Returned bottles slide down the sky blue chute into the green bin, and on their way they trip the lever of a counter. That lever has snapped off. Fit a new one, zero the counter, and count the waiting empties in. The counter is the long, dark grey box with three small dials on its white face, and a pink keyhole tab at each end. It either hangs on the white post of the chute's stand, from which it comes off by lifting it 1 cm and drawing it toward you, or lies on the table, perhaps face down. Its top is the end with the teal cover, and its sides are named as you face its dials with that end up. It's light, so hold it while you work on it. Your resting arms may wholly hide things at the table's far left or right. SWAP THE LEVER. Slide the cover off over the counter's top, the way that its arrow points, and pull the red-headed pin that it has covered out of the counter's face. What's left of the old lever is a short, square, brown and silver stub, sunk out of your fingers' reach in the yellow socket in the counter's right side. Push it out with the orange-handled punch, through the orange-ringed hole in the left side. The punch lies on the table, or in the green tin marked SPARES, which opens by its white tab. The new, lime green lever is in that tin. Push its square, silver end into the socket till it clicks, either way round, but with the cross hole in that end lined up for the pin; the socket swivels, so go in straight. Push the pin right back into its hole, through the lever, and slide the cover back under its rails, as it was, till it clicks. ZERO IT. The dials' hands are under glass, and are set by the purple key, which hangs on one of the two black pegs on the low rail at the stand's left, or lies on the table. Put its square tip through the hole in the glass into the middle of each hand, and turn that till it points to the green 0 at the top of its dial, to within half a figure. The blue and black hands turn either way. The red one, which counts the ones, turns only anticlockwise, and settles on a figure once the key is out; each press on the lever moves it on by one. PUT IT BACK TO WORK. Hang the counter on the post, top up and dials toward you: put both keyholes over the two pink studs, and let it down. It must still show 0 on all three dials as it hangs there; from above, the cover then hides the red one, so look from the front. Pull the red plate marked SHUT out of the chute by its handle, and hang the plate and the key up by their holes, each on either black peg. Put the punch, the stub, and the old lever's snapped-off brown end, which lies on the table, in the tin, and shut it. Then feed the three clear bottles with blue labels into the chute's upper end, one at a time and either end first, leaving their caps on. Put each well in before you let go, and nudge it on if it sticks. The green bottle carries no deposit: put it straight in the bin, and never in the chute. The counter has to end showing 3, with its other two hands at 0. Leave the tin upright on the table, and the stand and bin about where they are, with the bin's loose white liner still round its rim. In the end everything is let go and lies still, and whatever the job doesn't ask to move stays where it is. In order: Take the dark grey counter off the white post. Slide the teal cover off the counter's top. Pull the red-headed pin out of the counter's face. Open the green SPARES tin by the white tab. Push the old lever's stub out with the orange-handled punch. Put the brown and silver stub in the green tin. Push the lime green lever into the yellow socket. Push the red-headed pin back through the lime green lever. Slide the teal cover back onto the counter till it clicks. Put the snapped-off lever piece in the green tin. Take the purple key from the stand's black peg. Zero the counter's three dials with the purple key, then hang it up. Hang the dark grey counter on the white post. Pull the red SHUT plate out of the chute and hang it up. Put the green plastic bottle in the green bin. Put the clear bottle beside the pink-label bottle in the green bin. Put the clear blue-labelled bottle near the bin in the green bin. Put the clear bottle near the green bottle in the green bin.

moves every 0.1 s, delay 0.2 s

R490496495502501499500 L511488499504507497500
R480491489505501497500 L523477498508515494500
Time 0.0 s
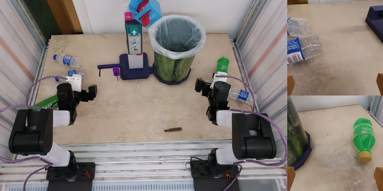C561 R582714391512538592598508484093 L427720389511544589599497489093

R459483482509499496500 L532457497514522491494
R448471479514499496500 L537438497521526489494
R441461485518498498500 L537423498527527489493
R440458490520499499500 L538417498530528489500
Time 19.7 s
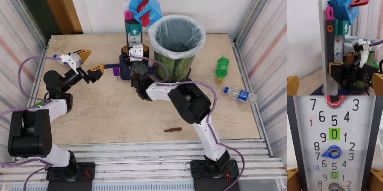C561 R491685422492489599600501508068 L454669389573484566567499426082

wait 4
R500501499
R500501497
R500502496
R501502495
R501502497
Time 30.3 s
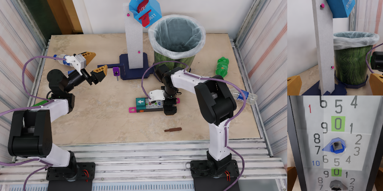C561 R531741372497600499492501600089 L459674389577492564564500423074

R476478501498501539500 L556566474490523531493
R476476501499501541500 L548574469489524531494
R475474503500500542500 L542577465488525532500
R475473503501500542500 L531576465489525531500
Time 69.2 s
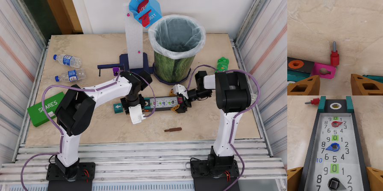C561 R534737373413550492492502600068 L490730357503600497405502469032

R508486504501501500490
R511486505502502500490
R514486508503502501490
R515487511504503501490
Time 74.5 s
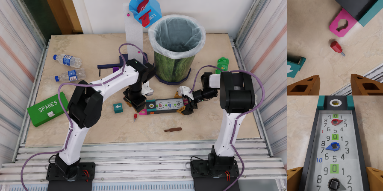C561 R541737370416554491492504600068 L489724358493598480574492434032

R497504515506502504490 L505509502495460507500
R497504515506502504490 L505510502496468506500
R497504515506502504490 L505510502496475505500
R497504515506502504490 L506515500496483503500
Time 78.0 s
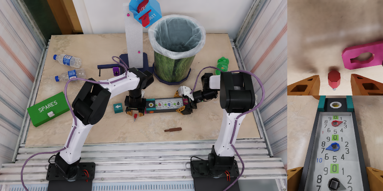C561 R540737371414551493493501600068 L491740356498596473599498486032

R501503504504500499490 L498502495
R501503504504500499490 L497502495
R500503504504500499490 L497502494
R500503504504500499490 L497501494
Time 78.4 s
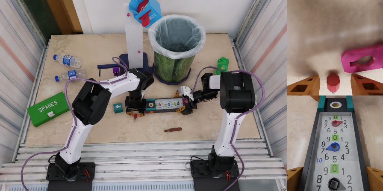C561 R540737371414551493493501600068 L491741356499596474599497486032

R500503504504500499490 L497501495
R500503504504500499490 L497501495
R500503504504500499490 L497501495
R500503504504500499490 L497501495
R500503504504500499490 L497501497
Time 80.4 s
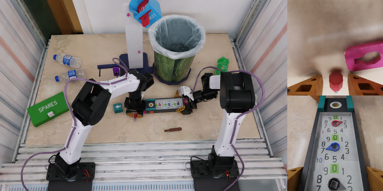C561 R540737371414551493493501600068 L490741355497596474599499485022

R500503504504500499490 L502500500500500499492
R500503504504500499490 L503500501500500498493
R501503504504500499490 L503500501500500498495
R501503504504500499490 L503500501500500498495
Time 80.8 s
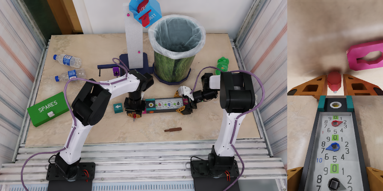C561 R540737371414551493493501600068 L490741355496596474599500485014

R500503504504500499490 L503500501500500498505
R500503504504500499490 L502500501
R500503504504500499490 L502500501
R500503504504500499490 L502500501
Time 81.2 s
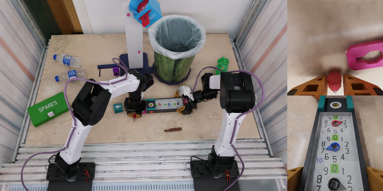C561 R540737371414551493493501600068 L490741355496596473599500485014

R500503504504500499490 L502500501
R500503504504500499490 L502500501
R500503504504500499490 L502500501
R500503504504500499490 L502500501
R500503504504500499490 L502500501
R500503504504500499490 L501500501
R500503504504500499490
R501503504504500499490
R501503504504500499490
R500503504504500499490 L501491501501498500500
R500503504504500499490 L501481500501497500500
R500503504504500499490 L502477496501487501500
R500503504504500499490 L501473492502478503500
R500503504504500499490 L502470487503469503500
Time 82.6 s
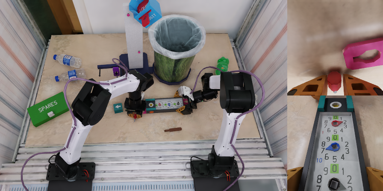C561 R540737371414551493493501600068 L491741354498596472599498487014

R500503504504500499490 L504469483505464501500
R500503504504500499490 L508472483505461500500
R500503504504500499490 L510476485505459499500
R500503504504500499490 L512482487505458498500
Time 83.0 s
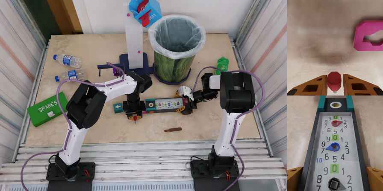C561 R540737371414551493493501600068 L491737349503596472599500513014

R500503504504500499490 L510486487504457498500
R500503504504500499490 L511490488503457497500
R501503504504500499490 L512491490502457497500
R501503504504500499490 L511494491501460497500
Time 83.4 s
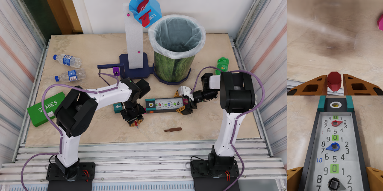C561 R540737371414551493493501600068 L492736342513596477587500549014

R500503504504500499490 L510496492501463497500
R500503504504500499490 L508500494502472497500
R500503504504500499490 L507503496503480497500
R500503504504500499490 L505505500503487498500
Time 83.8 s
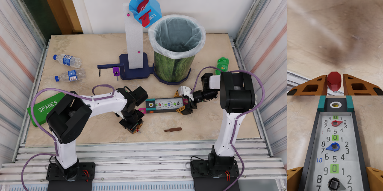C561 R540737371414551493493501600068 L493738336520596481565501576014

R500503504504500499490 L503507502502492499500
R500503504504500499490 L503501505503495499500
R500503504504500499490 L501500504502497500500
R500503504504500499490 L500501504502497501500
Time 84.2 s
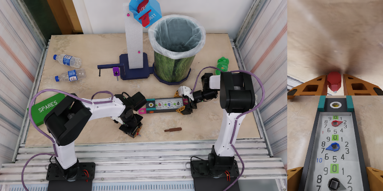C561 R540737371414551493493501600068 L493741333523596482556502583014

R500503504504500499490 L500501503502498501500
R501503504504500499490 L499501503502498502500
R500503504504500499490 L498501503502498502500
R500503504504500499490 L498501503502498502500
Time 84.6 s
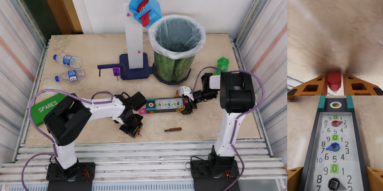C561 R540737371414551493493501600068 L493741333525595482555501583014

R500503504504500499490 L498501503502499502500
R500503504504500499490 L498500503502499502500
R500503504504500499490 L498500502
R500503504504500499490 L499500502
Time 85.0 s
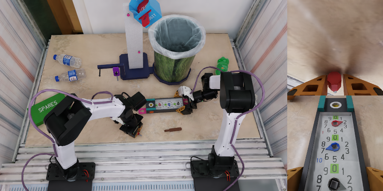C561 R540737371414551493493501600068 L494741333525595482554501584014

R501503504504500499490 L499500502
R501503504504500499490 L499500502
R500503504504500499490 L498500502
R500503504504500499490 L498500502
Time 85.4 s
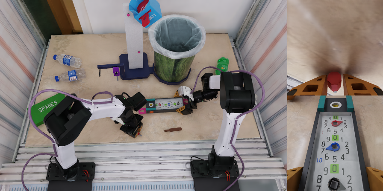C561 R540737371414551493493501600068 L494741333524595483553501585014

R500503504504500499490 L499500502502500501517
R500503504504500499490 L499500502502500501517
R500503504504500499490 L499500502501500501512
R500503504504500499490 L498500502
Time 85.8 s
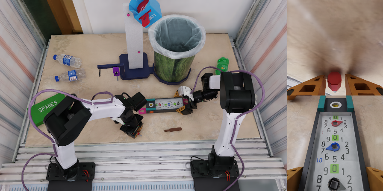C561 R540737371414551493493501600068 L494741333524596484554501584024

R500503504504500499490 L498500502
R500503504504500499490 L499500502
R500503504504500499490 L493489500499500502500
R500503504504500499490 L488477498498500503500
R500503504504500499490 L487469503500502502500
R501503504504500499490 L488462506502503500500
R501503504504500499490 L474465512506508501500
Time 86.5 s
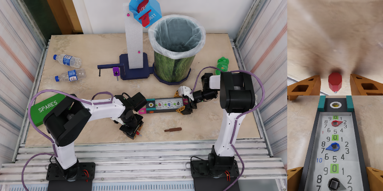C561 R540737371414551494493501600068 L492741333522596484554501584030

R500503504504500499490 L456472513510512505500
R500503504504500499490 L434479512511515510506
R500503504504500499490 L419484508511517514506
R500503504504500499490 L412486506510518516507
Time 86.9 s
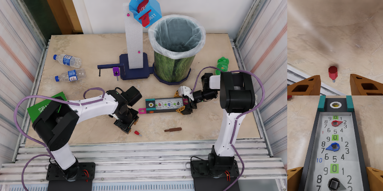C561 R540737371414551494493501600068 L485733339520598493557494582031

R500503504504500499490 L412485506511519516500
R500503504504500499490 L414485505511520516505
R500503504504500499490 L416485503510520516500
R500503504504500499490 L419485503510521516500
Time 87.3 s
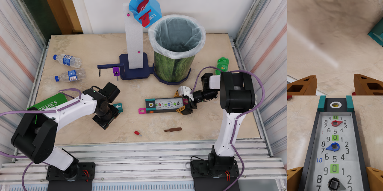C561 R540737371414551494493501600068 L460730344507600506565490575040

R500503504504500499490 L421486504510522515500
R500503504504500499490 L422484507512521517500
R501503504504500499490 L423483513515521518500
R500503504504500499490 L426481516516520519500
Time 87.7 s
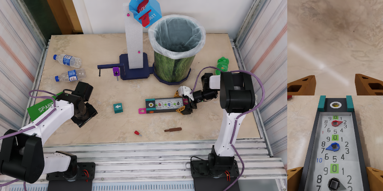C561 R540737371414551494493501600068 L433726346494598519574492567042

R500503504504500499490 L427479519517518520500
R500503504504500499490 L437479517515516518500
R501503504504500499490 L445479514514514516500
R500503504504500499490 L459482514513511512500
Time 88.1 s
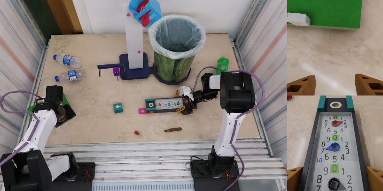C561 R540737371414551494493501600068 L408724346480593530580497560042

R500503504504500499490 L470485515513508508500
R500503504504500499490 L484492516511508504500
R500503504504500499490 L492498517509508502500
R500503504504500499490 L498497516508507500500
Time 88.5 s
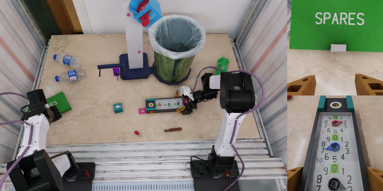C561 R540737371414551494493501600068 L393722346470588536581504558042

R500503504504500499490 L500495515507506500500
R500503504504500499490 L501493514506505499500
R500503504504500499490 L501493513506505499500
R500503504504500499490 L502494512505505499500
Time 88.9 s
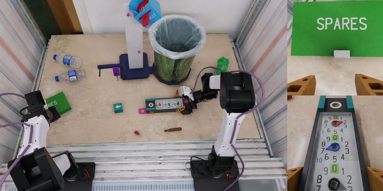C561 R540737371414551494493501600068 L392723347469587539583505556042

R501503504504500499490 L502493512506505499500
R501503504504500499490 L502494510505504499500
R500503504504500499490 L501495507504503499500
R500503504504500499490 L501496505502502499500
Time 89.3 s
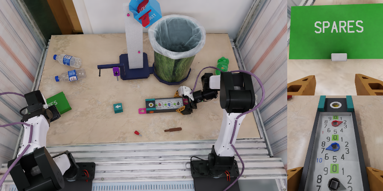C561 R540737371414551494493501600068 L392722349470586542584503554042

R500503504504500499490 L500497503
R500503504504500499490 L500497502
R500503504504500499490 L499497501
R500503504504500499490 L498497501
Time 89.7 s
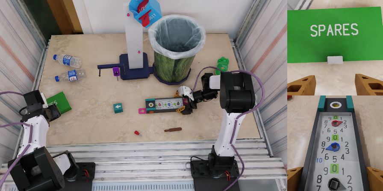C561 R540737371414551494493501600068 L392722350472585544585501552042

R500503504504500499490 L498497501
R500503504504500499490 L499497501
R500503504504500499490 L499497501
R501503504504500499490 L499498501
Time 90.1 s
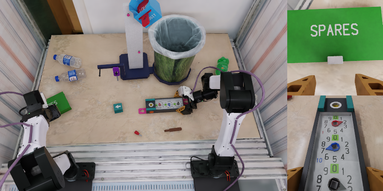C561 R540737371414551494493501600068 L392722350472585544585501552042

R500503504504500499490
R500503504504500499490
R500503504504500499490
R500503504504500499490
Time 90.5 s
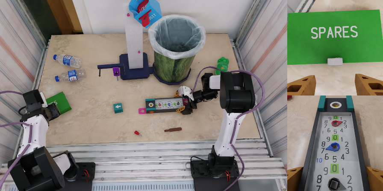C561 R540737371414551494493501600068 L392721350472585545585501552042

R500503504504500499490 L498505503501499500500
R500503504504500499490 L496510506
R500503504504500499490 L495515509
R501503504504500499490 L494517510503499501500
R501503504504500499490 L496514506503499501500
R500503504504500499490 L497515503
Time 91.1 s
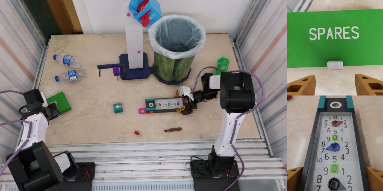C561 R540737371414551494493501600068 L391724352472585544585501552042

R500503504504500499490 L498516501
R500503504504500499490 L499519500
R500503504504500499490 L500517498
R500503504504500499490 L501516498
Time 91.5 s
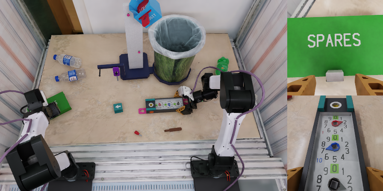C561 R540737371414551494493501600068 L390726355471584546585501553042

R500503504504500499490 L501515497499500500500
R500503504504500499490 L501517496
R500503504504500499490 L502518495
R500503504504500499490 L502515495
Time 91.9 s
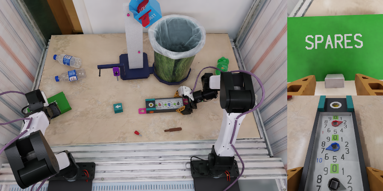C561 R540737371414551494493501600068 L389728356471584546585501553042

R500503504504500499490 L502512495
R500503504504500499490 L502510495
R501503504504500499490 L502510494
R501503504504500499490 L503510493
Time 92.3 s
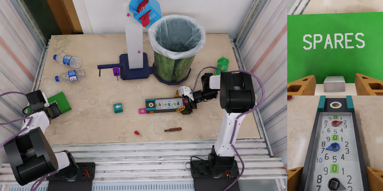C561 R540737371414551494493501600068 L389730356471584546585501553042

R500503504504500499490 L503509494
R500503504504500499490 L501504497
R500503504504500499490
R500503504504500499490
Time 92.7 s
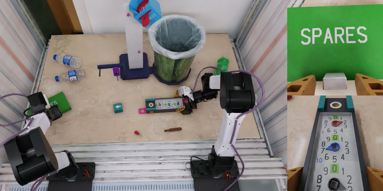C561 R540737371414551494493501600068 L390732354472585545585501553042

R500503504504500499490
R500503504504500499490
R500503504504500499490
R500503504504500499490
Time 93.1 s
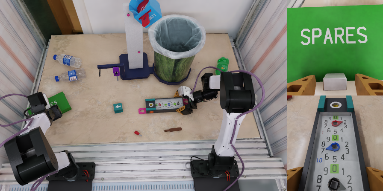C561 R540737371414551494493501600068 L390732354471585545585501553042

R500503504504500499490 L500501499499500499495
R501503504504500499490 L500501499499500499495
R500503504504500499490 L500501499500500499495
R500503504504500499490 L500500499500499499495
R500503504504500499490 L500500500500500499495
R501503504504500499490 L501500500500500499495
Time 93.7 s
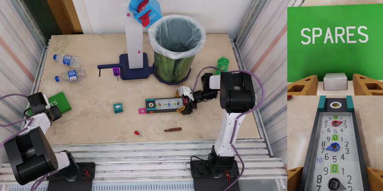C561 R540737371414551494493501600068 L389733354471585545585501553036

R500503504504500499490 L501500500500500499495
R500503504504500499490 L501500500500500499495
R500503504504500499490 L501500500500500499495
R500503504504500499490 L501500500500500500495
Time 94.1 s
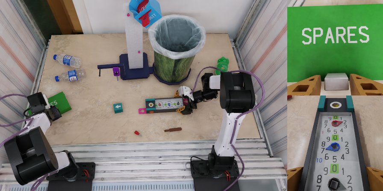C561 R540737371414551494493501600068 L389733354471585545585501553028

R500503504504500499490 L500500500499500500495
R500503504504500499490 L499500499499499500495
R500503504504500499490 L499500499499499500495
R500503504504500499490 L500500499499499501495
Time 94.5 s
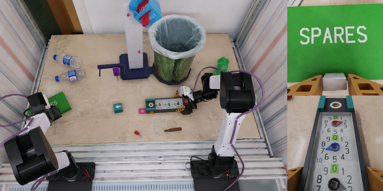C561 R540737371414551494493501600068 L390733354472585545585500552024

R500503504504500499490 L500500499499499500508
R501503504504500499490
R501503504504500499490
R500503504504500499490
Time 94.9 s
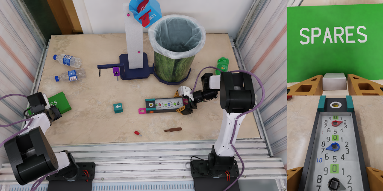C561 R540737371414551494493501600068 L390733354472585545585500552024

R500503504504500499490
R500503504504500499490
R500503504504500499490
R500503504504500499490
R500503504504500499490
R500503504504500499490
R500503504504500499490
R500503504504500499490
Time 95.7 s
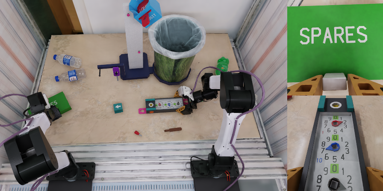C561 R540737371414551494493501600068 L390733354472585545585500553024

R500503504504500499490
R500503504504500499490 L501497495494500498500
R501503504504500499490 L503493491489500495500
R501503504504500499490 L501484495488500494500
R500503504504500499490 L500480498488500493500
R500503504504500499490 L497477503489501494500
R500503504504500499490 L495475507490502494500
